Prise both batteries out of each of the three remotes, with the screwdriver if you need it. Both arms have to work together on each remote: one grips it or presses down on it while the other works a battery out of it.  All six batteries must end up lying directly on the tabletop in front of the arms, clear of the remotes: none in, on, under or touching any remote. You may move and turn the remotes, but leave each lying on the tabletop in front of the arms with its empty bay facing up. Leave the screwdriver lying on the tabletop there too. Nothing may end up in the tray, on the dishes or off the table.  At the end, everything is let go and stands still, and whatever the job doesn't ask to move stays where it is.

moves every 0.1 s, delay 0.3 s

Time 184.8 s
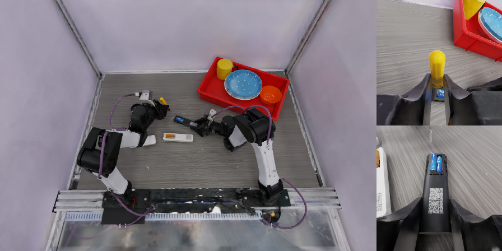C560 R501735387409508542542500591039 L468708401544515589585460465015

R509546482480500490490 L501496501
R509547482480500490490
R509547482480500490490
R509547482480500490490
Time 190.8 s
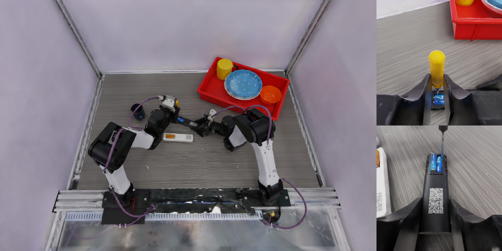C560 R501735387409508542542500591039 L483712400544514589590498456015

R509546483480500490490 L489556478482500509490
R509547482480500490490 L487557479481499510490
R509547482480500490490 L485558479481498511490
R509547482480500490490 L483559480481497511490
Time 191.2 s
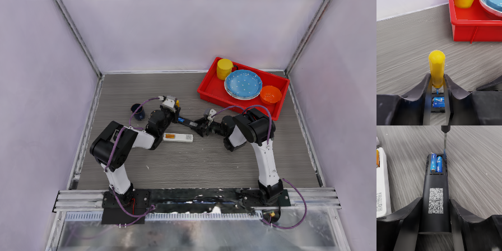C560 R501735387409508542542500591039 L484712400544512589590498456015

R509546482480500490490 L483559480481497511490
R509547482480500490490 L483559480481497511490
R509546482480500490490 L484559479481498511490
R509547482480500490490 L484559479481498511490
R509547482480500490490 L485558479481498511490
R509547482480500490490 L487556480481499511490
R509547482480500490490 L488557481480499511490
R509546482480500490490 L488557481480499511490
R509546482480500490490 L488557481480499511490
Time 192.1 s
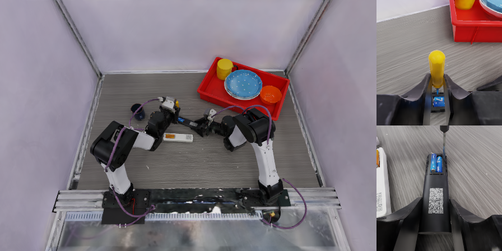C560 R501735387409508542542500591039 L483712400543511590590498457015

R509547482480500490490 L491543486485499508490
R509547482480500490490 L494528490490500506490
R509547482480500490490 L497515495495500503490
R509546482480500490490 L500502500499500500490
R509546482480500490490 L499491499
R509546482480500490490 L500479499
R509547482480500490490 L496480499498500502490
R509546482480500490490 L494482500497499502490
R509547482480500490490 L493482503499499501490
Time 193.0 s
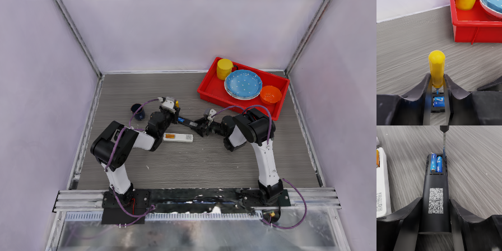C560 R501735387409508542542500591039 L483712399543511590590498457015

R509547482480500490490 L495481505
R509546482480500490490 L495484506
R509546482480500490490 L496487505
R509547482480500490490 L497489505503500499490
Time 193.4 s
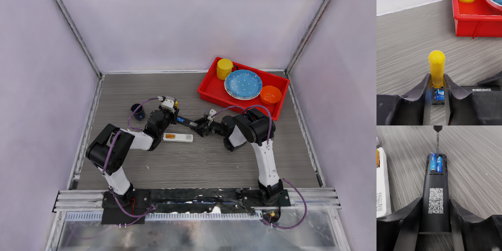C560 R501735387409508542542500591039 L482712398542517589591499458015

R509547482480500490490 L497489505503500499490
R509546482480500490490 L497488505503500499490
R509546482480500490490 L497488505503500499490
R509547482480500490490 L497489505503500499490
R509547482480500490490 L497488504503500499490
R509547483480500490490 L498488504503500499490
R509547482480500490490 L498489504
R509547482480500490490 L501489503503501499490
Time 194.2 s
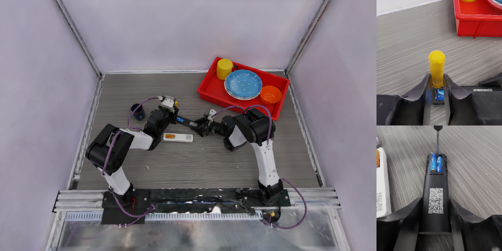C560 R501735387409508541542500591039 L481712398541517590591499458015

R509547482480500490490 L501489503
R509547482480500490490 L501489502
R509546482480500490490 L501489502
R509546482480500490490 L501489502
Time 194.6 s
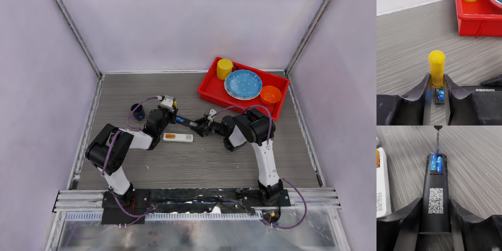C560 R501735387409508541542500591039 L480712399541517590591499459015

R509547483480500490490 L501489502
R509547482480500490490 L501490502
R509547482480500490490 L502492502
R509547482480500490490 L502496501
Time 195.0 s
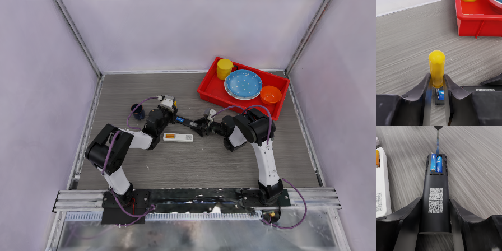C560 R501735387409508541542500591039 L480712399541517590591500458015

R509546482480500490490 L502499500
R509546482480500490490
R509547482480500490490
R509547482480500490490
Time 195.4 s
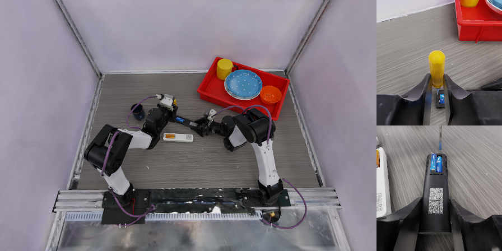C560 R501735387409508541542500591039 L480710400541515590591500458015

R509547482480500490490
R509546483480500490490
R509546482480500490490
R509547482480500490490
R509547482480500490490
R509547482480500490490 L500503499
R509546482480500490490 L499506499
R509546482480500490490 L499507499
R509546482480500490490 L499509499
R509547482480500490490 L498518497496500501490
R509547482480500490490 L497527495493500503490
R509547482480500490490 L497537491490500505490
R509546483480500490490 L497545489487501506490
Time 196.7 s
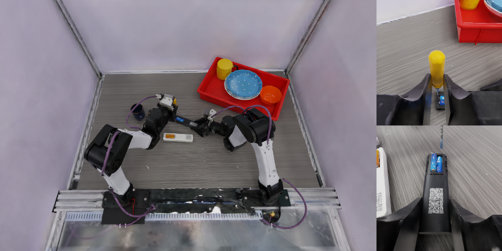C560 R501735387409508541542500591039 L480709400541513590591500458015

R509546482480500490490 L499545487486502505490
R509546482480500490490 L500541486487503504490
R509547482480500490490 L503535487489503502490
R509546482480500490490 L504532486490503502490
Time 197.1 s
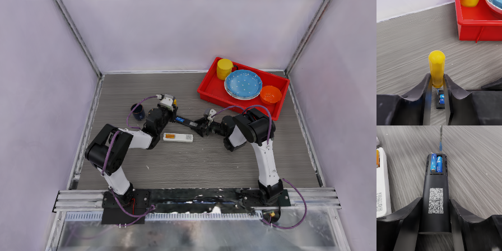C560 R501735387409508541542500591039 L480711400541516590591500458015

R509547482480500490490 L504532486489504501490
R509546482480500490490 L504532486489504501490
R509546482480500490490 L505532486489505501490
R509547482480500490490 L506532485490505501490
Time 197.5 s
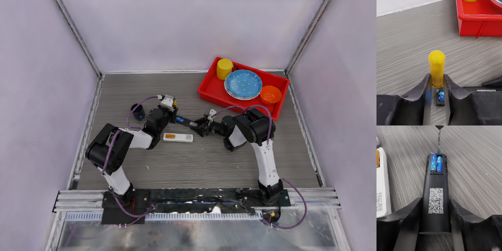C560 R501735387409508541542500591039 L480712400541517590591500458015

R509547482480500490490 L506530486490505501490
R509547482480500490490 L507530485490505501490
R509547482480500490490 L508530485490505501490
R509546482480500490490 L508530485490506500490
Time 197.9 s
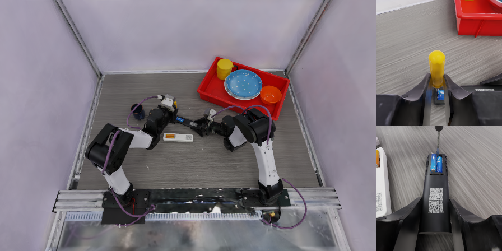C560 R501735387409508541542500591039 L481713399542518589591499458015

R509547482480500490490 L504537486491503502490
R509547482480500490490 L499544487491501504490
R509547482480500490490 L494536493494498505490
R509546482480500490490 L488522499499496505490
R509547483480500490490 L488519498498496505490
R509547482480500490490 L489518498499496504490
R509546483480500490490 L491524494496497505490
R509547482480500490490 L492530492494498506490
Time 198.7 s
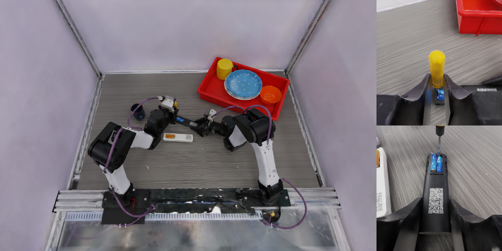C560 R501735387409508541542500591039 L481715400541518589591499458015

R509546482480500490490 L492535489492499507490
R509547482480500490490 L491538488491499507490
R509546483480500490490 L491540487490499507490
R509547482480500490490 L491542486489499508490
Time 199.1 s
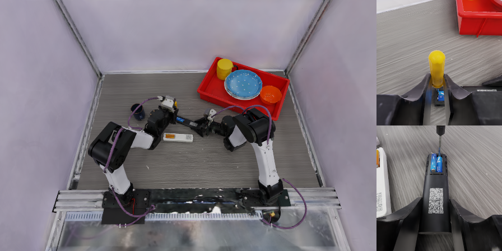C560 R501735387409508541542500591039 L481715400541518589591499459015

R509546482480500490490 L491545485488500508490
R509547482480500490490 L491548484487500508490
R509547483480500490490 L490550483486500509490
R509546483480500490490 L491549483486500509490
R509547482480500490490 L491549483486500509490
R509547483480500490490 L491549483486500509490
R509546483480500490490 L491549483486500509490
R509547482480500490490 L490549483486500509490
R509546483480500490490 L490548484486500509490
R509547482480500490490 L490547485486500509490
R509546482480500490490 L491546485486500509490
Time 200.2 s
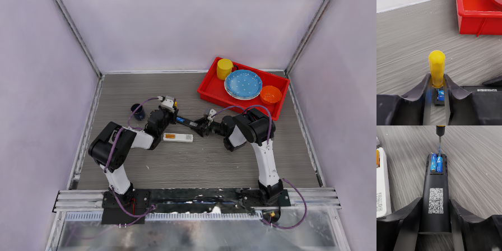C560 R501735387409508541542500591039 L481715400541518590591499459015

R509547482480500490490 L492547485486500509490
R509547482480500490490 L492548484485500509490
R509547483480500490490 L492547485485500509490
R509546482480500490490 L491547485485500509490
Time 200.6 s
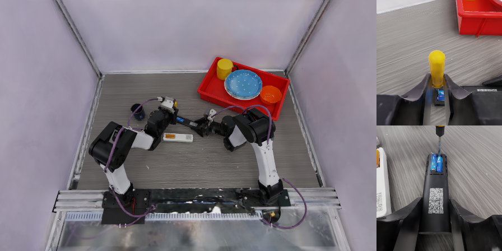C560 R501735387409508541542500591039 L481715399541517590591499459015

R509547482480500490490 L491547485485500509490
R509546483480500490490 L486548486482499503490
R509547482480500490490 L481549488480498496490
R509546483480500490490 L477550489477498490490
R509546482480500490490 L474551491475497486490
R509547482480500490490 L474551492474497485490
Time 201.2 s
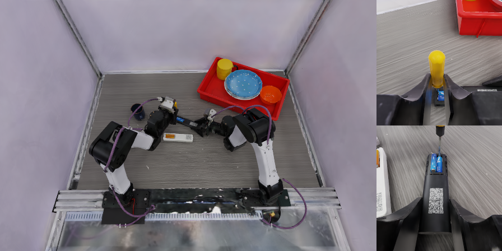C560 R501735387409508541542500591039 L481715399541516590591499459015

R509547482480500490490 L474552492474497484490
R509546483480500490490 L474553493474497483490
R509547482480500490490 L474553494474496483490
R509546482480500490490 L475549496475496482490
